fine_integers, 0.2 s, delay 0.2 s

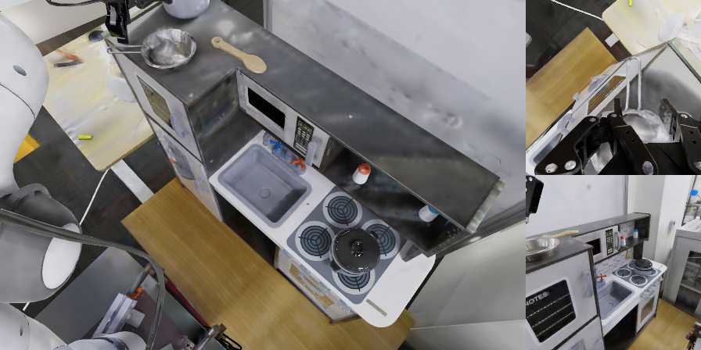R 532 369 456, -4 26 -96, 73 67 15, 47. Camera 272 -244 952, 34 29 -89, 65 -76 0
53165,36866,45615,-11682,-27390,-3386,4749

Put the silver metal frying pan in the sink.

53217,37428,43199,-11769,-27254,-3474,4752
